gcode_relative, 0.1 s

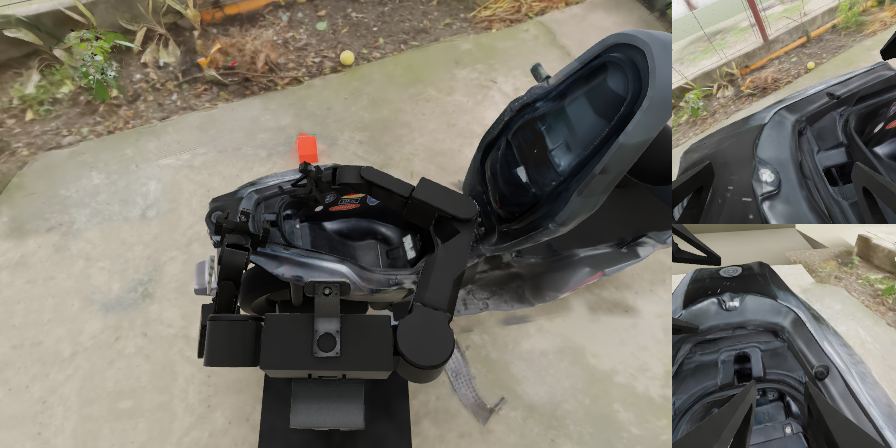R 468 119 1045, 3 91 -42, 100 -4 0, 35. L 376 250 1046, 93 2 -36, -9 -95 -29, 99. Camera -168 -41 2066, 46 3 -89, 3 -100 -2

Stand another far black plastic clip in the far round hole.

M2
